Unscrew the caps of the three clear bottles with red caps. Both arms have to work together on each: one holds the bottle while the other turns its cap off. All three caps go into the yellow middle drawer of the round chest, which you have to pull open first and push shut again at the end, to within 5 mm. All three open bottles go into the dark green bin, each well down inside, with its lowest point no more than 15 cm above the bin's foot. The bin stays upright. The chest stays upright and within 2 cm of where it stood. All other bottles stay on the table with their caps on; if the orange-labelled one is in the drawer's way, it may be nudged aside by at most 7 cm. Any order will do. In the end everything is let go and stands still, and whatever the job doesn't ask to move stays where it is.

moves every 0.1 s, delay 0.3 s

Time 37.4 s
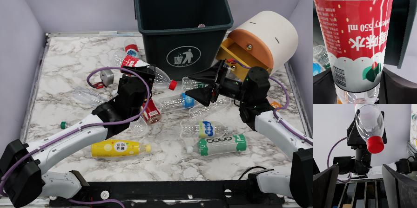C561 R524672365408500539493598483070 L493675379507524597521405522053

L494492499503497494490
L494493499502497496490
L494494499502497496490
L495495499502497497490
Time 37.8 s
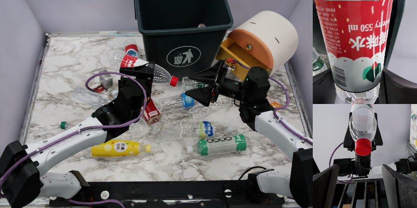C561 R524672365408500539493598483070 L493672379507519598511402518053

L497497499
hold
hold
hold
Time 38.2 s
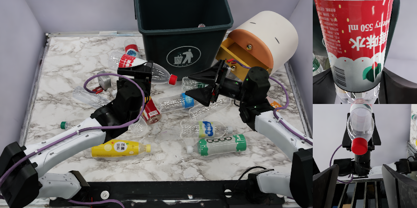C561 R524672365408500539493598483070 L492671379506517598507402517053

hold
hold
R495499501
R490498503
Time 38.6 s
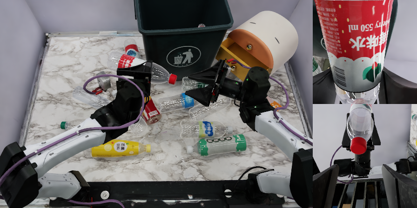C561 R524672365408500539493598483070 L492670379505516599506401516053

R482497507499499499500
R477495512
R476497517
R476503518497502497500
R481506517497503497500
R484506516497503497500
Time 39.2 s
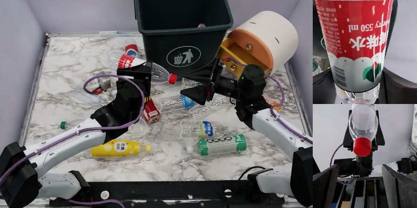C561 R519669364407499536493599485070 L492670379505516599506401516053

R489506513498503498484
R492506512498503499484
R495506510498502499460
R497505509499502499460
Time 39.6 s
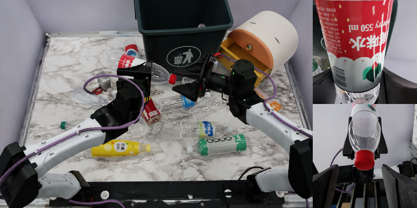C561 R513668367407501536495599484068 L492670379505516599506401516053

R497504508499501499466
R498501507500501500485 L501503500
R498501507500501500485 L501503500
R498501506500501500485 L501503500
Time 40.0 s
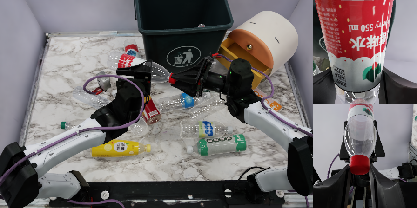C561 R512670368407502537495598482029 L492670379505516599505401515053

R499501505 L501503500
R500501505 L502503499
R500501502509502496490 L503503499499502502490
R500500500518502493490 L503502499
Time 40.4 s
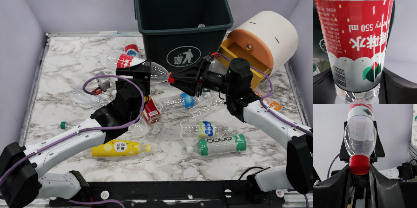C561 R511670368407502536496598482029 L491670379503515599505401515053

R500499500537502485490 L503502499
R500498500552501479490 L504502499
R501496499564501474490 L504501498
R501495498571501472490 L505500498
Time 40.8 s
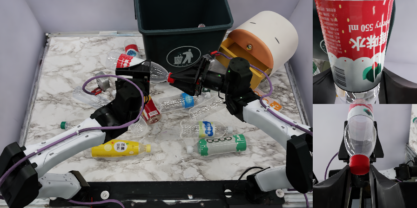C561 R511670369407502536498599489029 L491670379503516599505401516053

R502495497574501471490 L505500498
R501494497575501471490 L505500498
R501494496575500471490 L504499498
R501493496576499471490 L504499499
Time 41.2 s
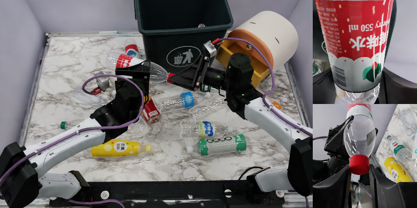C561 R511670369407503536519589541029 L490670380502516599507402516053

R501493495576499471490 L505498499
R502493494576498471490 L505498499
R502494494577498471490 L505498498500503498490
R503495492578497471490 L506499498500503498490
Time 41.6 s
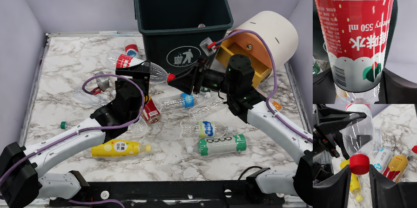C561 R511670369407504538536537585029 L490671380502517599508402516053

R503497492568497474490 L507500498500504499490
R503497493556497479490 L506500498500503499490
R507497493538498487490 L504499498
R511496492524498493490 L503499499
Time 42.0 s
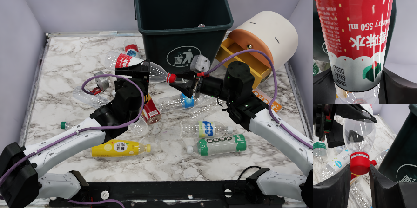C561 R512669368408505538535467588029 L490670380502516599507402516053

R516496490514499497490 L503499499
R520496489509499499490
R519497488506498500490 L498500501
R519498490504499500490 L494501503499497501490
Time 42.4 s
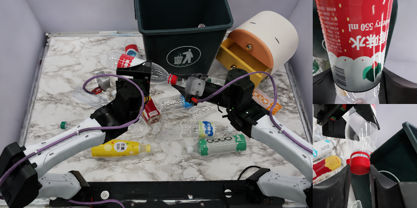C561 R513668366408505538525435571029 L492670379505516599507402516053

R514500494503500500490 L489502505499495501490
R511500496 L488502505499494501490
R506501495 L489501505500494501490
R503505494 L490497505501494499490
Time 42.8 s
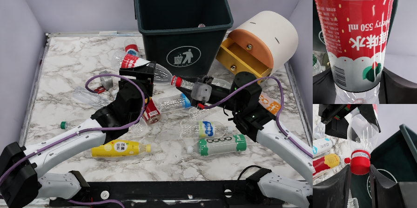C561 R516667364407504537524431569029 L495670378510516598506401516053

R503505493 L491494505502495498490
R503506493 L492493504502495498490
R502506494 L493493504502496498490
R501505495 L495494503502497498490
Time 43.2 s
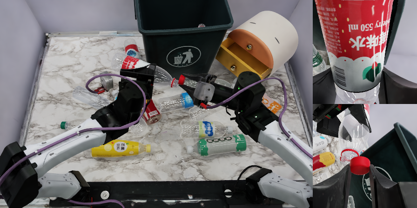C561 R518666365408503538525429566029 L494672377510519598509402518053

R500504497 L497494502502498498490
R500502498 L499494501502499498490
R499502498 L500494500
L501495500
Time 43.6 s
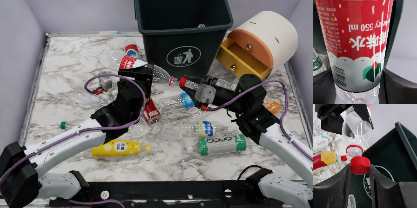C561 R519667363408503539525429566029 L493672378506518598509402518053

L501496500
L501497500
hold
hold
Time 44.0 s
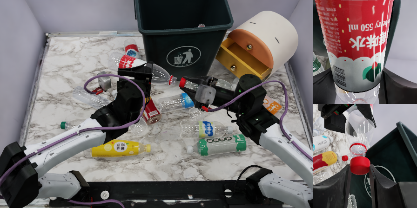C561 R519667363407503538525430567029 L492671379506517598508402517053

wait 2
R502500503497502500490
R504501506494504501490
R511503515485510501490
R518505523476515502490
R528507533465525504490
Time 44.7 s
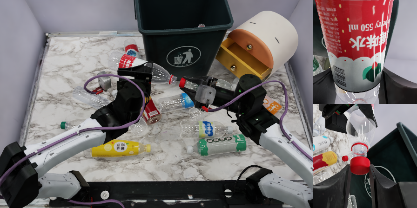C561 R519667363407503537524430567029 L492670379506517598507402516053

R535508541458532506490
R542514543452539508490
R548520543449543510490
R554524539450547512490
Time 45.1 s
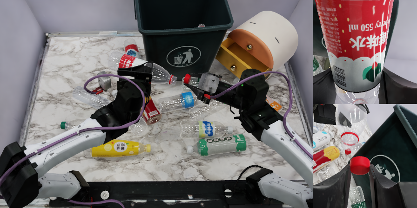C561 R524668368413509548535444575029 L492670379506517598507402516053

R557525536452549512490
R560525532455552513490
R562523529458554513490
R565523525463556512490
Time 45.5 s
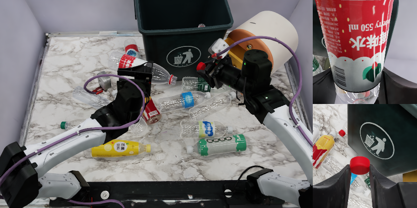C561 R537670382434527570568481571029 L492670379506517598507402516053

R568523522466558511490
R571525520471560510490
R573525519474561508490
R576528518479562506490
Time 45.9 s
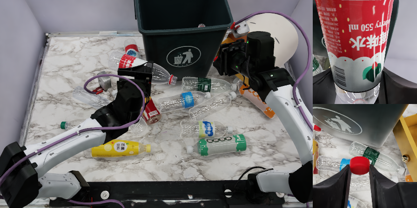C561 R554676392467550580594511532029 L493670379506517598507402516053

R578529517482562503490
R571533515487554501490
R563534513490546498490
R545533509494531497490
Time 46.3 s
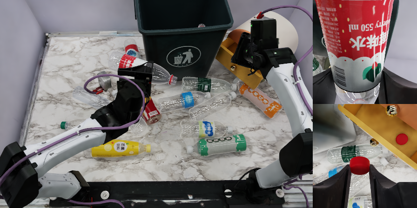C561 R574683399505568573594521474029 L493670379506517598507402516053

R531528509497520497490
R520521509500511497490
R515520509500507497490
R512522508499505496490
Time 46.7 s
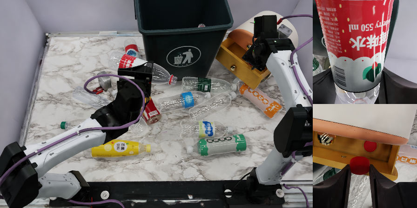C561 R591695403531576558576517437029 L493670379506517598507402516053

R511521507499504496490
R510515505499503496490
R509509503499503496490
R509505503499503496514
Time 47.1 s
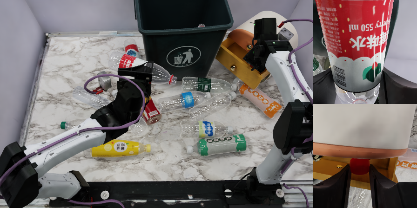C561 R593700406533575557573518434029 L493670379506517598507402516053

R508506501498503496513
R508506500498503496512
R508507499497503496500
R507506499497503497500
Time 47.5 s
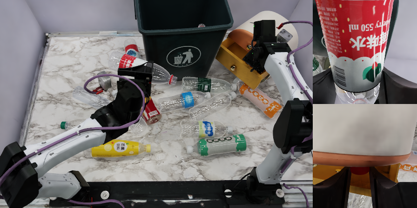C561 R593701407533575558573519434035 L493670379506517598507402516053

R505504499498502498500
R503500499
R502497499
R501497499
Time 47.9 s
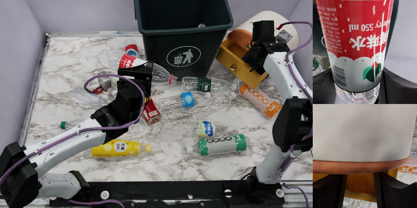C561 R595703407536575556572516432042 L493670379506517598507402516053

R498492497
R497488496
R493474492
R491461489
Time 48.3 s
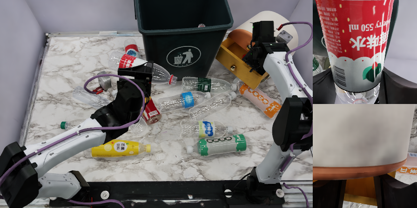C561 R596704407538575555571514431042 L493670379506517598507402516053

R480450479507502502500
R468445469512503503500
R452445455522504508500
R444448448529506513500
